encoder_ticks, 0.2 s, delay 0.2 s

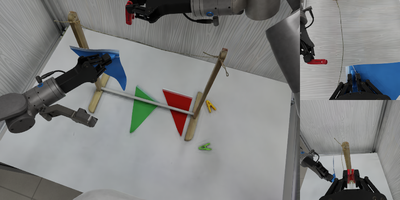R joints 91 13 -69 -62 63 36 50, 488 180 527, -1 93 -37, 100 0 -2, 15. L joints -54 104 83 -129 13 -8 27, 416 233 398, 80 -59 2, -1 -4 -100, 8. Camera 134 23 897, 38 13 -92, 31 -95 0
3087,2194,1266,1338,2770,2453,2614,15,1435,3227,2993,578,2198,1959,2359,8

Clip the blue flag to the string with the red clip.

3101,2175,1254,1375,2755,2433,2643,11,1434,3227,2993,573,2198,1969,2363,0
